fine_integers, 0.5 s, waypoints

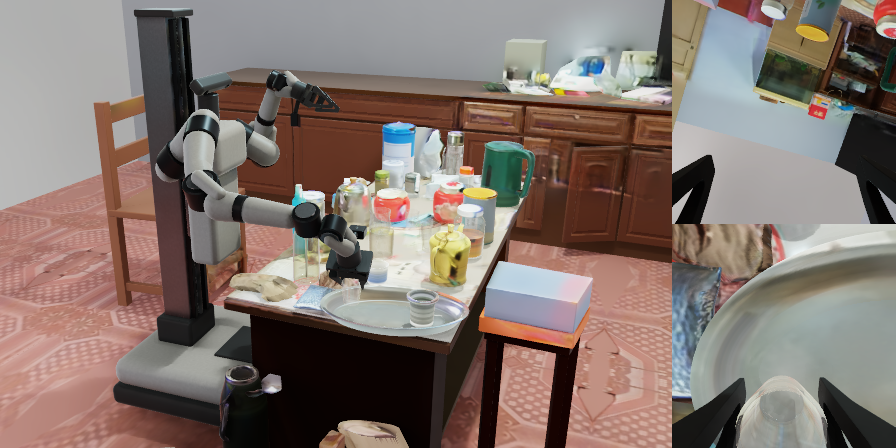R 528 -291 84, -5 45 -89, 99 10 0, 46. L 274 255 404, 93 1 -36, -13 94 -31, 89. Camera 1005 -1714 786, -32 88 -34, 94 34 0
52823,-29099,8442,-18496,-20440,-4423,4588,27376,25531,40388,-3395,19130,-2224,8912

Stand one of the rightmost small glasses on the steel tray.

52534,-30057,5842,-18519,-20428,-4435,3855,27376,25531,40388,-3395,19130,-2224,8920
